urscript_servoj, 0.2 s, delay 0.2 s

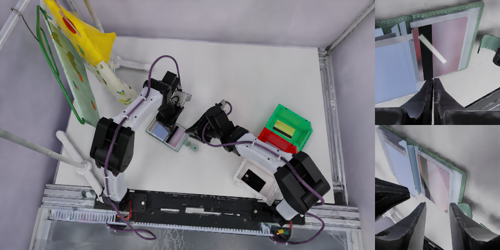R joints 43 106 59 -1 -12 76, 285 54 50, 33 60 -73, -36 -64 -68, 24. L joints -21 116 87 -64 19 7, 290 133 48, -18 -29 -94, -45 -83 34, 0. Camera 44 49 966, 28 2 -96, 7 -100 0
servoj([0.7425, 1.8530, 1.0257, -0.0192, -0.2074, 1.3328]) # right
rq_move(184) # right
servoj([-0.3743, 2.0321, 1.5127, -1.1088, 0.3313, 0.1296]) # left
rq_move(255) # left

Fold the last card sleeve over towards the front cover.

servoj([0.7415, 1.8614, 1.0259, -0.0001, -0.2170, 1.3278]) # right
rq_move(183) # right
servoj([-0.3754, 2.0401, 1.5005, -1.0895, 0.3290, 0.1304]) # left
